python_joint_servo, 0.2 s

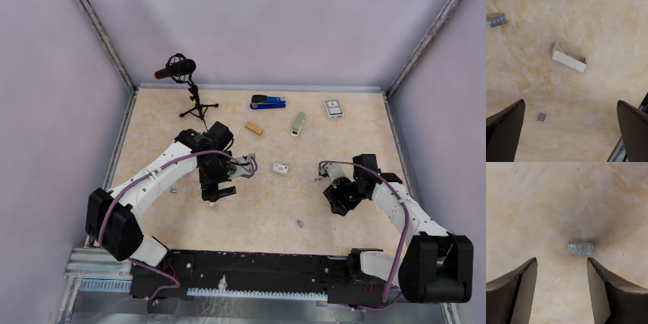R joints 2 73 40 -45 -16 -42, 209 -273 41, 19 30 -93, 71 -70 -8, 49. L joints -33 89 76 -69 12 46, 228 145 137, -2 -24 -97, -99 -15 6, 89. Camera -88 31 913, 46 3 -89, 4 -100 -1
right.servo_j([0.030, 1.270, 0.695, -0.777, -0.286, -0.728])
right.gripper.move(0.049)
left.servo_j([-0.582, 1.552, 1.326, -1.211, 0.208, 0.809])
left.gripper.move(0.089)

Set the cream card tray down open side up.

right.servo_j([0.044, 1.272, 0.697, -0.735, -0.222, -0.728])
right.gripper.move(0.048)
left.servo_j([-0.673, 1.614, 1.293, -1.226, 0.075, 0.919])
